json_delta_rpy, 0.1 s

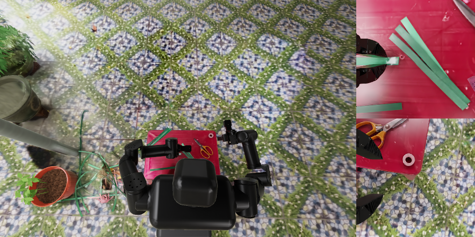R 419 -303 136, 26 4 -96, 17 -99 0, 67. L 311 70 26, 0 -8 -100, -100 0 0, 13. Camera 28 57 1399, 41 0 -91, 1 -100 0

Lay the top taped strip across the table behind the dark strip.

{"right": {"grip": 0.72}, "left": {"position": {"x": 0.0, "y": 0.4, "z": -3.3}, "grip": 0.00}}
